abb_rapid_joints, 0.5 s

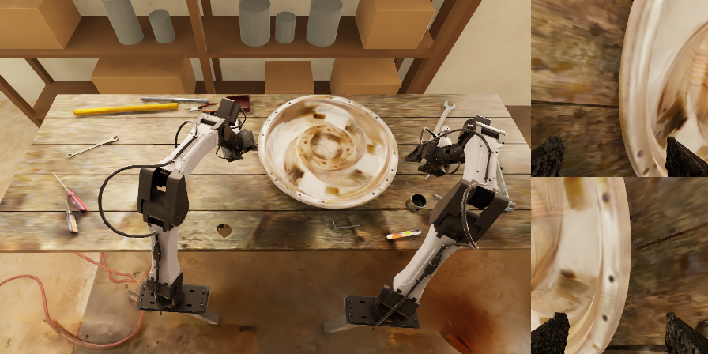R joints -27 126 119 -75 -29 -3, 446 -442 137, 32 38 -87, -29 -83 -47, 61. L joints -17 120 105 -51 17 -40, 463 120 128, 29 -39 -87, 26 -85 47, 65. Camera -114 27 930, 51 3 -86, 6 -100 0
T_ROB_R: MoveAbsJ [-26.9,126.3,118.7,-74.8,-28.8,-3.2], vmax, fine, tool0;
T_ROB_R: g_MoveTo 61.2;
T_ROB_L: MoveAbsJ [-16.7,119.6,104.7,-50.8,16.9,-40.0], vmax, fine, tool0;
T_ROB_L: g_MoveTo 65.3;

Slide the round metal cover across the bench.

T_ROB_R: MoveAbsJ [-26.5,127.5,117.9,-73.2,-30.1,-1.8], vmax, fine, tool0;
T_ROB_R: g_MoveTo 60.9;
T_ROB_L: MoveAbsJ [-17.2,121.0,105.9,-49.5,18.0,-40.6], vmax, fine, tool0;
T_ROB_L: g_MoveTo 64.9;
